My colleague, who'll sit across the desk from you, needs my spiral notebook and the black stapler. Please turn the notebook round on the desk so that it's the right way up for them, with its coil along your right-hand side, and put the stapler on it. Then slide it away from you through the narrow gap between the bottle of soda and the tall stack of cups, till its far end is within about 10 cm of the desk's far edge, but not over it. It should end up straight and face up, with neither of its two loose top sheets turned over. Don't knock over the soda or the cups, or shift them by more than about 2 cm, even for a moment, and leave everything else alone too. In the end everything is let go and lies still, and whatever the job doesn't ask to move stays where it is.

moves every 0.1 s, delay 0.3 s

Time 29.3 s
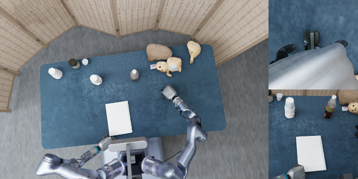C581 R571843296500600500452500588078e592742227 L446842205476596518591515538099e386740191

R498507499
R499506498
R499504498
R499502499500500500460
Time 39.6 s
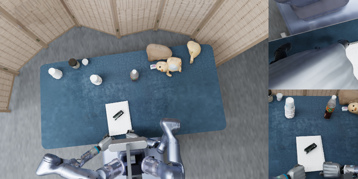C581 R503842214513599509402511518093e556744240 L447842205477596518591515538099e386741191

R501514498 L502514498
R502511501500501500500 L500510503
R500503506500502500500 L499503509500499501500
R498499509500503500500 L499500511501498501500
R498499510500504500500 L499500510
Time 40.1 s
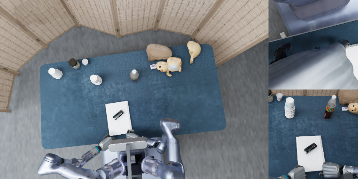C581 R504845214513599510402511518093e557746239 L447845205477596518591515538099e387743191

R499500512500505500500 L499500514500497500500
R499500515500507500500 L499499518500495500500
R498499521500509501500 L499499524501494500500
R497499525500510501500 L499499528501493500500
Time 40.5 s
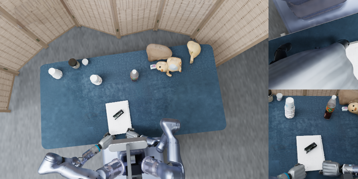C581 R503846218514599509403511522093e557746239 L447845208476595517590516540099e387744192

R497499529501512500500 L500499532501492500500
R496499532501513500500 L500500534500491500500
R496499534500514500500 L499500536500491500500
R496499534500514500500 L499500536500491500500
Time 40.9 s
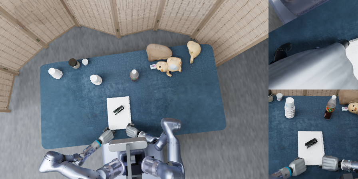C581 R503846226514599507407511535093e557745239 L447845218474595515586516549099e388743194

R495498534501514500500 L499500536500491500500
R495498534501514500500 L499500536501491500500
R495499534500511501500 L498500537501492501500
R495500535500508501500 L498500537500493501500
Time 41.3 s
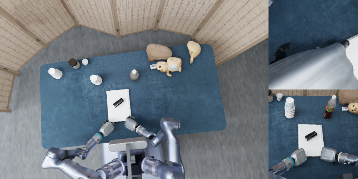C581 R501846239516599504416512552093e556743240 L447845232473596511579515559099e390744199

R495499536501507500500 L497500538500494500500
R494498536501508500500 L498500537500494500500
R496498522500505500500 L499499522501497501500
R496499522500504500500 L499499522500496500500
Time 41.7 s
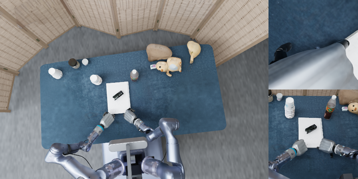C581 R499846253516599502424511564093e554741240 L446845247471596508572516568099e394744205

R495500529500506500500 L498501531500495500500
R496498523501505500500 L498499525501497500500
R495499520500504501500 L500499522500497500500
R494501527499506501500 L499500530500495500500
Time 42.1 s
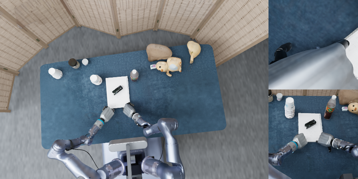C581 R497846264516599500430511570093e551739240 L446846258471595506567516572099e398743210

R497499522500505500500 L500498524501496500500
R496499520500504500500 L500499522500497500500
R494500527500505500500 L499500530500495500500
R495498521501504500500 L499497524501496501500
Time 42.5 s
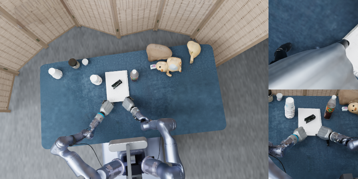C581 R496846275516599500435511576093e548739240 L445845269471595505563515576099e402743214

R495499517500504500500 L501499520500497500500
R495501520499505500500 L499501523500497500500
R496500522500505501500 L498499524501496500500
R497501517 L500499519
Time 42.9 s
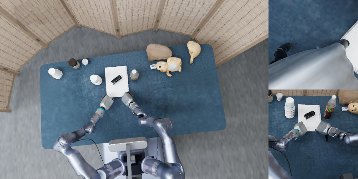C581 R494845284516599499440511579093e545739240 L445845278470595503558516580099e406743217

R498501513 L501499516
R499500511 L500499513
R499501509 L500498511
R499501507 L500499509
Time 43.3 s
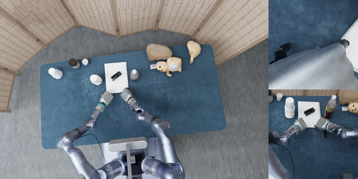C581 R493845292516599498444511582093e542741239 L444846286471596502555516582099e409744220

R499501506500501500500 L500499508
R499501505 L500499508
R500501504 L500498507
R501500499 L501497502
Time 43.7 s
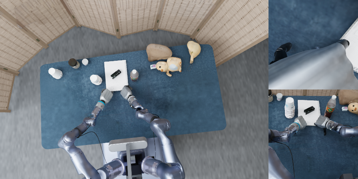C581 R492845296516599498444510582093e541742239 L444846290471596502555515582099e410745220

R501499496 L501496499
R501499497 L499497499
L498498501
L499499501
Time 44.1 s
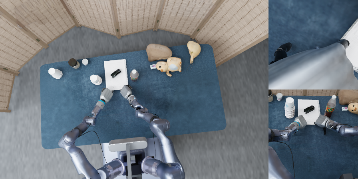C581 R492845297516599498444511582093e541742239 L444845291471596502555515582099e410746220

hold
L499499502
L499499501
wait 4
R501490491 L500489491
R503479482 L501479482
R509471472 L495472472
R516467466 L489469463
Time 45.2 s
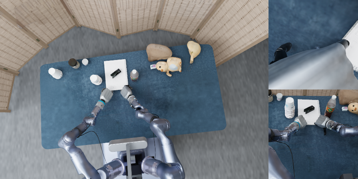C581 R492844295516599498445511583093e541740239 L444844290470595502555515582099e409743220

R515475473 L487477470
R511485485 L489487482
R508491489 L493492487
R506493490 L494494489
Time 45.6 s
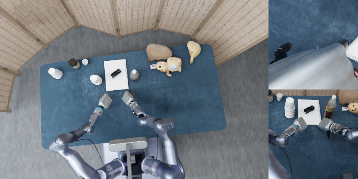C581 R496834283515599497444511582093e544727240 L443833277471596502556515581099e405731218

R505494493 L494495491
R504495495 L496497492
R503496496 L497497494
R503497496 L497497495
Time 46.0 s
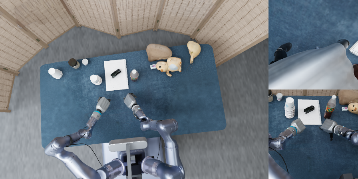C581 R500830278515599498445511583093e547722239 L441829272471596502555515582099e402727215

R503497496 L497498495
R503497496 L497498494
R503497496 L497498495
R501499498 L498499497
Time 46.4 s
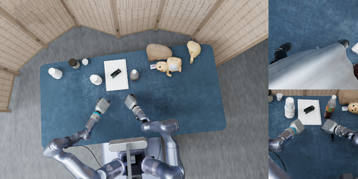C581 R501828276516599498445511583093e548721239 L440828269471596502555515582099e401725214

L499500498
L499501499
hold
hold
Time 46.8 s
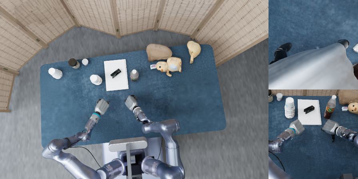C581 R502827274516599498445511583094e548720239 L439827268471596502555515582099e400724213

hold
hold
hold
hold
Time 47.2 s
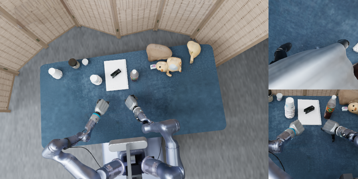C581 R502827275516599498445510583094e548720239 L439827268471596502555515582099e400724213

hold
hold
hold
hold
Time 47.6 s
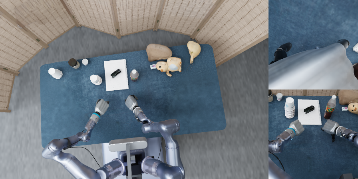C581 R502827275516599498445510583094e548720239 L439827268470596502555515582099e400724213

hold
hold
hold
hold
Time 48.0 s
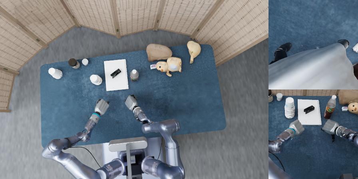C581 R502827275516599498445510583094e548720239 L439827268470596502555515582099e400724213

done
